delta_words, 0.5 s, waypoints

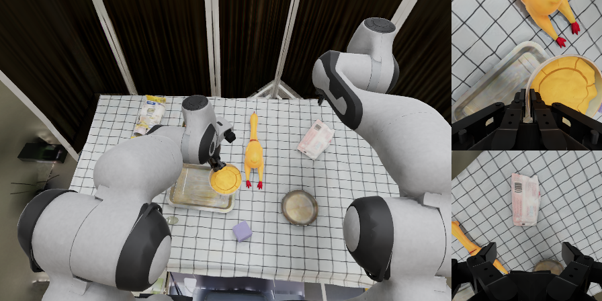R 341 795 556, 0 100 -1, 80 0 -61, 85. L -45 952 428, 12 99 -12, 65 -17 -74, 6. Camera 1077, -1 89 46, 100 1 0

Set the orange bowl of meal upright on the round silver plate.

R right 0 L right 201 down 6 near 54 tipnear 1 ccw 1 close 5
